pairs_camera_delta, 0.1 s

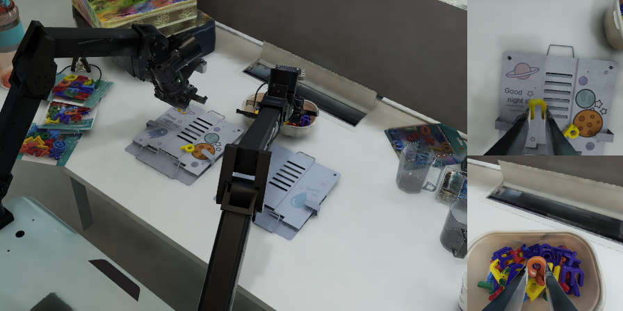R 127 -118 1537, 19 -11 97, 97 18 -17, 22. L -126 -118 1521, 17 46 87, 85 38 -37, 19. Camera 1054, 1 -72 -70

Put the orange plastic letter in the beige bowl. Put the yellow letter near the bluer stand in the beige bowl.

R: position x=+1 y=+1 z=+3 rotation rx=+0.1 ry=+0.5 rz=+0.2 grip=-18 | L: position x=+0 y=+0 z=+0 grip=-15
